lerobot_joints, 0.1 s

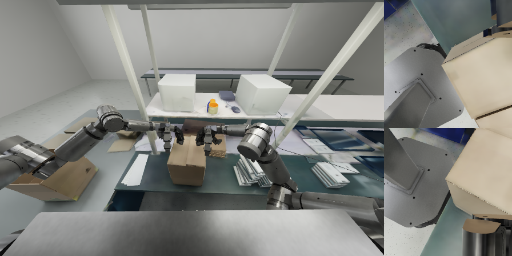R joints -66 106 -142 113 -9 -87 -140, 424 -80 398, -56 28 -78, -81 4 59, 121, tips -60 -29 152, -100 -165 147, -78 -189 142, -5 -90 65. L joints -151 -65 -40 93 -56 -61 152, 440 115 396, -66 -14 -73, 75 -17 -64, 124, tips -62 49 146, -92 187 127, -71 214 122, -11 105 32. Torso joints 45. Base. Camera 56 1 860, 76 -1 -65, -1 -100 0
{"right_j1.pos": -66.1, "right_j2.pos": 105.5, "right_j3.pos": -142.5, "right_j4.pos": 112.7, "right_j5.pos": -8.7, "right_j6.pos": -87.0, "right_j7.pos": -140.4, "right_grip.pos": 98, "right_thumb_x.pos": -59.9, "right_thumb_y.pos": -29.4, "right_thumb_z.pos": 151.6, "right_index_x.pos": -99.8, "right_index_y.pos": -165.3, "right_index_z.pos": 146.7, "right_middle_x.pos": -77.8, "right_middle_y.pos": -189.0, "right_middle_z.pos": 142.4, "right_ring_x.pos": -5.5, "right_ring_y.pos": -90.3, "right_ring_z.pos": 64.9, "left_j1.pos": -151.4, "left_j2.pos": -64.7, "left_j3.pos": -39.8, "left_j4.pos": 92.7, "left_j5.pos": -55.6, "left_j6.pos": -60.5, "left_j7.pos": 152.2, "left_grip.pos": 96, "left_thumb_x.pos": -61.6, "left_thumb_y.pos": 48.9, "left_thumb_z.pos": 146.3, "left_index_x.pos": -91.9, "left_index_y.pos": 187.3, "left_index_z.pos": 127.3, "left_middle_x.pos": -70.6, "left_middle_y.pos": 214.1, "left_middle_z.pos": 121.6, "left_ring_x.pos": -11.2, "left_ring_y.pos": 104.9, "left_ring_z.pos": 32.1, "t1.pos": 44.9, "forward.pos": 0.0, "left.pos": 0.0, "turn_left.pos": 0.0}

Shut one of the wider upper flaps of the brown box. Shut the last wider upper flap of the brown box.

{"done": true}
